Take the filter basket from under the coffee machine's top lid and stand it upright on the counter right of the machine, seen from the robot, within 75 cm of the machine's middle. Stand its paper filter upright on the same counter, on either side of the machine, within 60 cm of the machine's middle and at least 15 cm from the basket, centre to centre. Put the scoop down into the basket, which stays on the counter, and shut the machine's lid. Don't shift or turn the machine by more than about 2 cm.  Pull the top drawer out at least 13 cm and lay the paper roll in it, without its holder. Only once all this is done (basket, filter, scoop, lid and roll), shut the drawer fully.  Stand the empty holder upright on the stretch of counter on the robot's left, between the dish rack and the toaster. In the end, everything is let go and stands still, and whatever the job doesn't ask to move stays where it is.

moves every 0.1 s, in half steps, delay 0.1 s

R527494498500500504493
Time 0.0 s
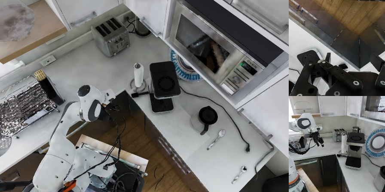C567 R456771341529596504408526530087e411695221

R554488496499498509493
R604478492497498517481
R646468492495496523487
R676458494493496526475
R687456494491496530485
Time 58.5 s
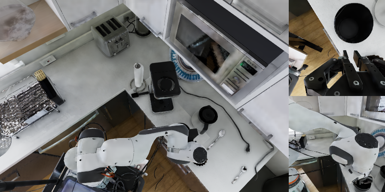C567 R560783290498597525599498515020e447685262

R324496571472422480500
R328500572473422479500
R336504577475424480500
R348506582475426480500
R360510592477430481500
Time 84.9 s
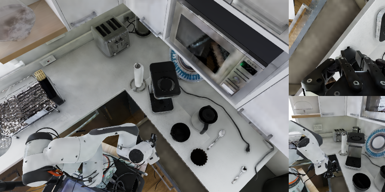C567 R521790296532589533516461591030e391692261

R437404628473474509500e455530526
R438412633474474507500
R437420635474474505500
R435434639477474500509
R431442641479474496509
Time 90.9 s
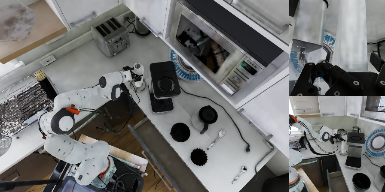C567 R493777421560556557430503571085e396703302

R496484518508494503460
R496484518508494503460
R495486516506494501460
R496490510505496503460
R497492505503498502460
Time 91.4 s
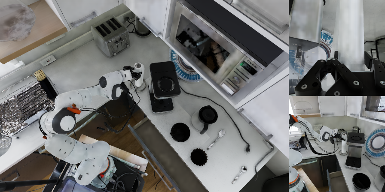C567 R493776423559555559428501570057e398702302

R498494503502498501460
R496496502
hold
hold
hold
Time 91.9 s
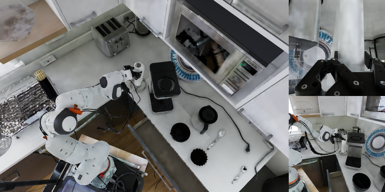C567 R493775423557555561428499569057e400701301

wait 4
R501480498
R501458498
R501430498
R499410497
R498378496
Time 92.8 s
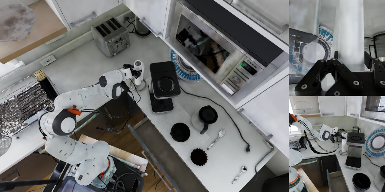C567 R493769424558553562427500569057e399700299

R496352495
R495332492497502505490
R495326492496500507490
R495326492494500506490
R495328492494500506490
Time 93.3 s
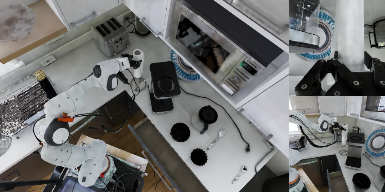C567 R493738425560551562428500569057e396696290

R496330491493500507490
R498330492493500507490
R498330492493500507490
R499330490495498508490
R505370454495502511490
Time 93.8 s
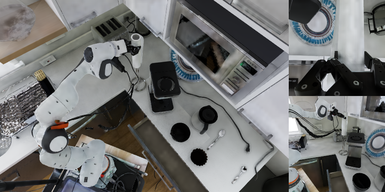C567 R492703424560551561428501570057e397693284

R513410419496506514490
R519466371495510520490
R518508339497514524490e458498408
R515534316499516525490
R512548303499520525490
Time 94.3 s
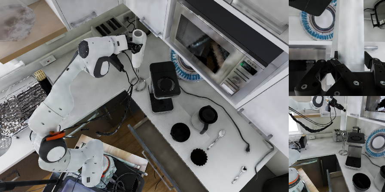C567 R496686408560555558432496573057e397691276

R513560298499522525490
R514566299500526526490
R520578305501528529490
R523590312502528532490
R531604321502530534490
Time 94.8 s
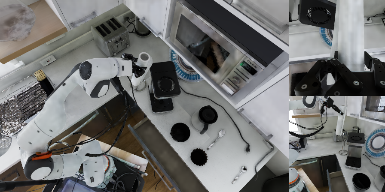C567 R502692375560563550445487582057e387695262

R535614331503530537490
R540626341505532538490e474520463
R544634350507536542490e484514473
R547640357507538545490
R547642360507540545490
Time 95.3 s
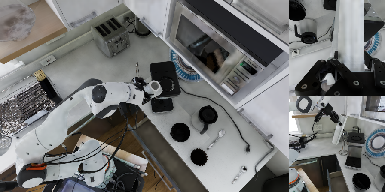C567 R513709345556573539466477591057e381698257

R550642359507542545490
R552640360506544546490
R552640363506544546490
R554638368506542546490
R555638370508542547490
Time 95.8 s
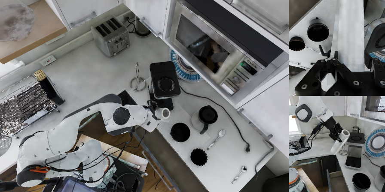C567 R525731319547583529496469595057e384697259

R554640371508542547490e582452511
R556640372507542549490e598450509
R555640374507542549490
R557640375507542549490
R559638374505542548490
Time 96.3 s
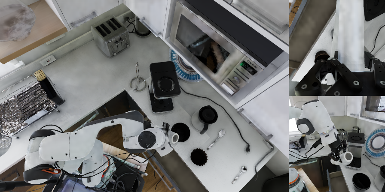C567 R537753294533592523527468591057e397690263

R563634377505542548490
R566630379505542548490
R568630380508542547490
R568632380508542547490
R565640388508538547490
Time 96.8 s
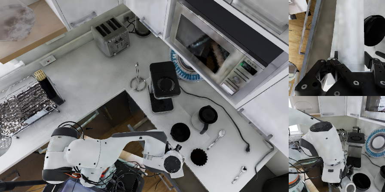C567 R549776269516597520556474579057e422684263

R560646396509534546490
R553658415511524542490
R546668430513518539490
R537680448517512534490
R536688461520506529490
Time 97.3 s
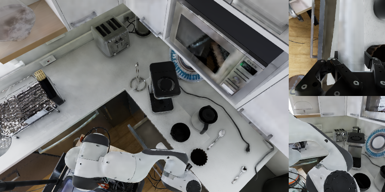C567 R560801249501597523573484566057e453686257

R530680479519508519490
R529670487516512512490
R522652502510518506490e601566490
R516636512507524504490e583558500
R510614518504534509490
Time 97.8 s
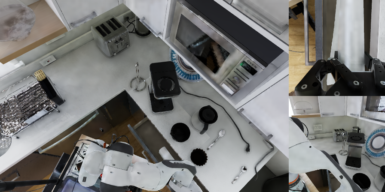C567 R566831244496595531579484559057e476698250

R503596521503542518490
R502576520502554532490
R501562517503564540490
R501556517504568547490
R497552520506572551490
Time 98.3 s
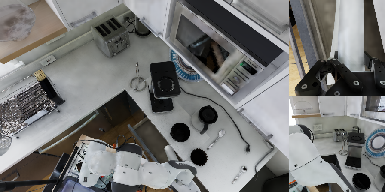C567 R568846245495594533594493534057e486706250

R501554522511572547490
R501556524516572543490
R506560528521568534490
R507560530524566526490
R509554531522556514490
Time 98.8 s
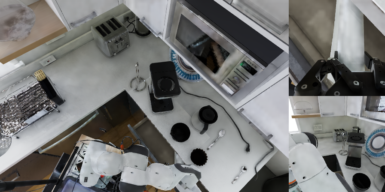C567 R571854247492590543599512493057e493714250

R510548530519546507490
R513542532512540496490
R515540533508536491490
R508538536506530487490
R501536536504524486490
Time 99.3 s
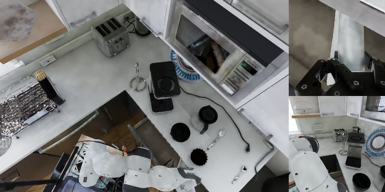C567 R577861250508586550594510467057e496718247

R490528527504516493490
R481522519503510499490
R478514512503506502490
R476512511503504502490
R475512513
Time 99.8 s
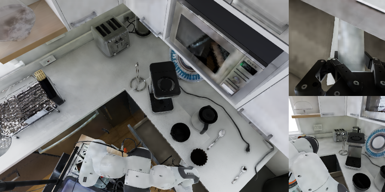C567 R580863252517585549592504460057e496719247

R474512515504502505490
R478510512
R486506508
R492502505
hold
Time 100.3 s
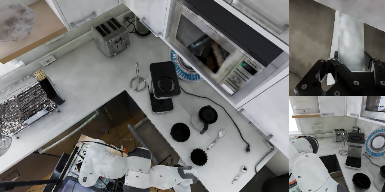C567 R577865254516585550591507459057e496719247

hold
hold
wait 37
R500500500500500500514
R500500500500500500507
R501500498500500500507
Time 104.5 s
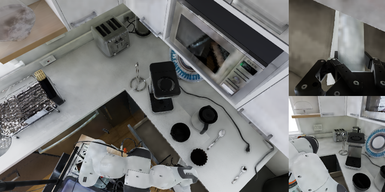C567 R576865254516585551591507459059e496719247

hold
hold
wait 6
R498494499500500500508
R495488497500500500508
R488466493500500500506
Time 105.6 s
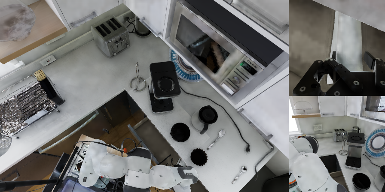C567 R577864254516585551591507459069e496718247

R480446487
R470428484
R461416483
R450388478500502500500
R440364475501504498500
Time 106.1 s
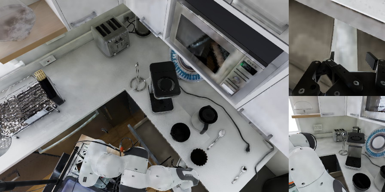C567 R576855251517584551591506459072e491712248

R427352466501506498495
R417350460502508497495
R401384450503512495481
R389420443505514492485
R378460436505516492469
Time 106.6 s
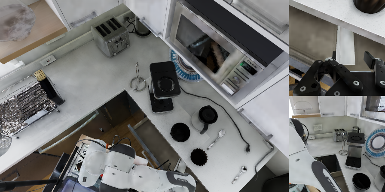C567 R567831243522583551589505454060e475697248

R377484433506516490478
R381494430508516486463
R385496431508518484469
R402512439505516484466
R413530446505514484475
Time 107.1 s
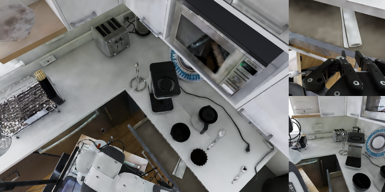C567 R546828228531580552583504444023e463691246

R442574468503508488482
R466616483501504491491
R485650493
R498674496
R514646497
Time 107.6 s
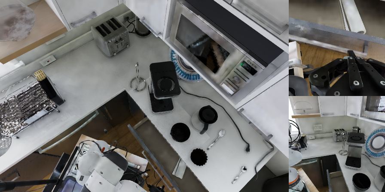C567 R536841224539575553579501439000e466694241

R529612499494498501500e590570473
R529568495493500500500e558546487
R525538490492500497500
R515522488492500497500
R506516487492500497500
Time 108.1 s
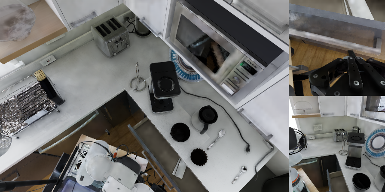C567 R539855226538575554580502440000e478703237

R503518488492500497500
R500518488491500499500
R499518490493500500500
R499516494
R500510500
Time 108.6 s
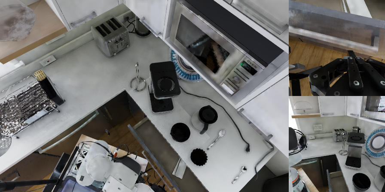C567 R539856224539576551580500439000e479703237

R503506502
hold
hold
hold
hold
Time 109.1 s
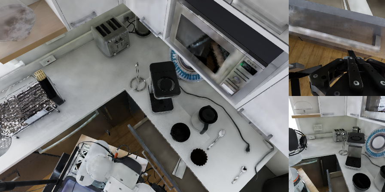C567 R540857224539577551580499440000e480704237

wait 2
R511500509
R523500519
R541500533
R553502543
R575502561
R601496580
R622490595
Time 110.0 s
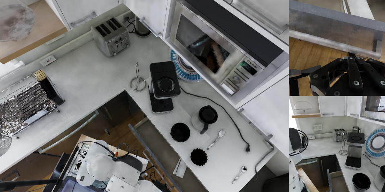C567 R545859228538578549580499440000e482705239

R635484605507500497500
R642480609507500497500
R640480608508500495500
R631480600507500497500
R620480591507502497500
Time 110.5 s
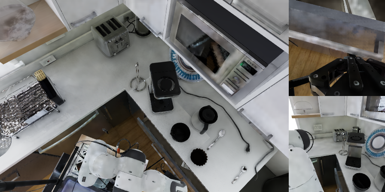C567 R564860244538579549580499440000e488709245

R599482569507502497500
R579484551507502497500
R565488536506504499500
R554492527
R549496523
